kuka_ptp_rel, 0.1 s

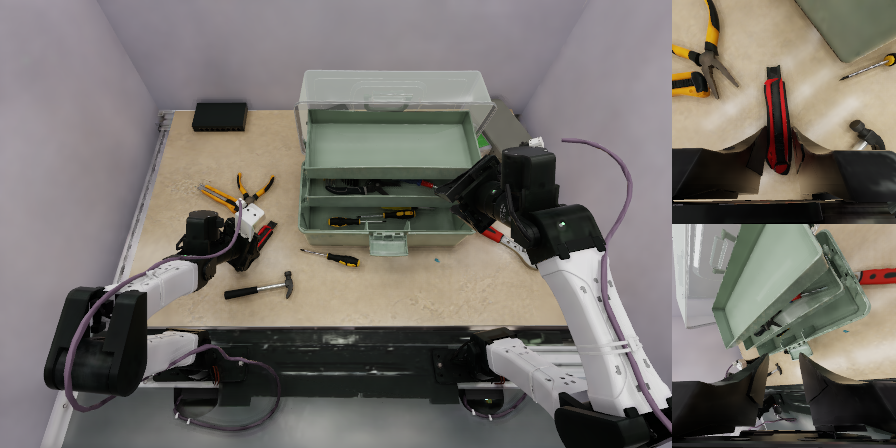R joints 14 58 68 -50 0 55, 270 -213 273, 74 18 -65, -40 -67 -63, 46. L joints -5 74 21 8 22 22, 277 227 19, 60 -43 -68, -59 -80 -1, 39. Camera -109 12 864, 48 0 -88, 0 -100 0

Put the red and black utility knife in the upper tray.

R: GRIP(46.3)
L: PTP_REL {A1 -0.68, A2 -2.78, A3 4.02, A4 -7.01, A5 -0.14, A6 0.31}
L: GRIP(0.0)
